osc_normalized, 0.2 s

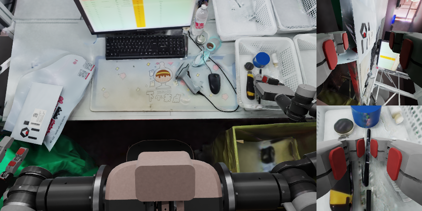R 516 -550 27, 66 -13 -74, -20 -98 -1, 21. L 180 646 125, 91 -26 -32, 34 2 94, 98. Camera 84 12 1121, 26 -1 -97, -2 -100 0

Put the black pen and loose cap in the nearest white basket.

[-0.006, -0.005, 0.224, 0.002, 0.013, 0.010, 0.54, 0.000, 0.000, 0.000, 0.000, 0.000, 0.000, -0.81]
